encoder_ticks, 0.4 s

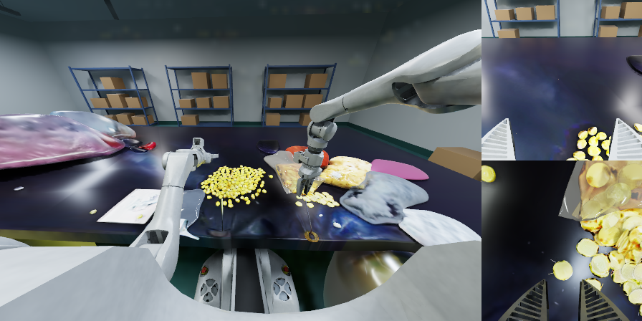R joints 33 -31 -146 -72 121 -63 7, 286 -297 83, 1 0 -100, 39 -92 1, 38. L joints 63 1 0 -108 0 62 -1, 521 230 188, 92 -1 -40, -1 -100 -1, 119. Base. Camera -244 24 566, 88 -1 -48, -1 -100 -1
2428,1693,389,1230,3425,1332,2126,38,2770,2060,2050,824,2049,2753,2035,119,0,0,2048

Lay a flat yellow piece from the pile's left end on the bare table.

2416,1710,357,1231,3440,1369,2131,39,2770,2060,2050,824,2049,2753,2035,119,0,0,2048
